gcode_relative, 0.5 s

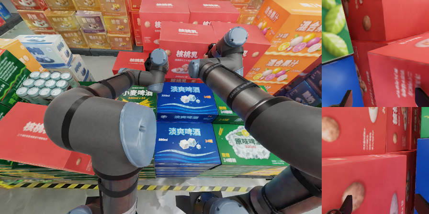R 753 -334 1182, 60 -3 -80, -80 5 -60, 88. L 767 -70 1085, 59 -14 -80, 78 -19 60, 87. Camera 90 -10 1671, 56 -4 -83, -4 -100 2

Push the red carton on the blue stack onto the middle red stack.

T1 G91 G1 X5.6 Y-0.3 Z0.5 A0.0 B0.0 C0.0 S87.5
T2 G91 G1 X4.8 Y-0.2 Z0.3 A0.0 B0.0 C0.0 S87.6
